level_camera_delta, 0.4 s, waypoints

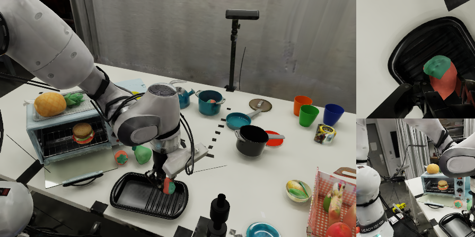R -37 698 574, 1 100 -4, -76 -2 -65, 36. Camera 783, 0 60 80, 100 0 0

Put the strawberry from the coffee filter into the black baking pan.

R492535498505495500464
